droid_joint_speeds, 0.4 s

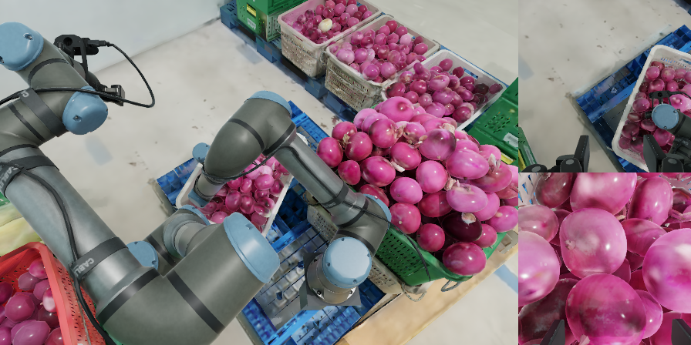R joints -35 -149 -99 -31 71 53, 514 73 267, 21 -31 -93, 2 -95 32, 88. L joints -45 -55 -111 -85 72 41, 376 338 910, 46 -1 -89, 0 -100 1, 50. Camera -184 -49 1496, 50 0 -87, -1 -100 -1

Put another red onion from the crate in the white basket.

[-0.28, 0.44, -0.06, -0.38, 0.12, -0.53, 0.00, 0.00, 0.00, 0.00, 0.00, 0.00, 0.00, 0.43]
